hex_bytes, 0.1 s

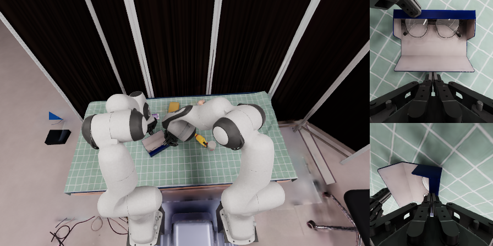R -144 1128 604, -57 81 -10, 54 29 -79, 1. L -251 1136 688, 11 98 -17, -82 -1 -57, 1. Camera 1187, -2 83 56, 100 2 0

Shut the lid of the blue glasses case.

800800800800800800FFF8437FC7E480480A7FFFFF
